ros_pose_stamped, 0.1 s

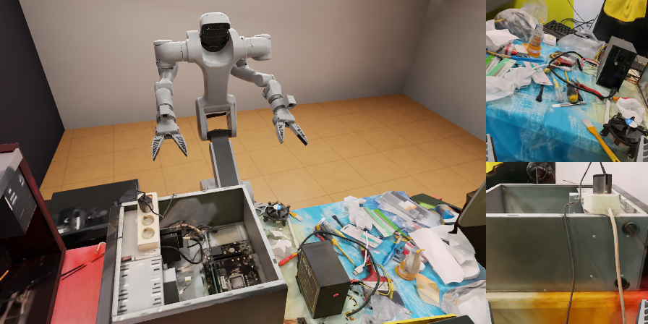R 216 -263 184, 94 -1 -35, -1 -100 0, 119. L 217 269 175, 93 3 -36, 14 -95 29, 119. Base. Camera 1339 -231 896, -80 19 -56, 23 97 0
right_pose: {position: {x: 0.2158, y: -0.2633, z: 0.1837}, orientation: {x: 0.821, y: -0.002, z: 0.571, w: 0.003}}
right_gripper: {position: 0.1186}
left_pose: {position: {x: 0.2166, y: 0.2691, z: 0.1752}, orientation: {x: 0.812, y: 0.143, z: 0.560, w: 0.083}}
left_gripper: {position: 0.1187}
base: {forward: 0.0000, left: 0.0000, turn_left: 0.000}

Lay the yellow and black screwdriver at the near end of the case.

right_pose: {position: {x: 0.2158, y: -0.2633, z: 0.1838}, orientation: {x: 0.821, y: -0.002, z: 0.571, w: 0.003}}
left_pose: {position: {x: 0.2168, y: 0.2691, z: 0.1749}, orientation: {x: 0.812, y: 0.143, z: 0.560, w: 0.083}}
left_gripper: {position: 0.1194}
base: {forward: 0.0097, left: -0.0023, turn_left: -0.002}
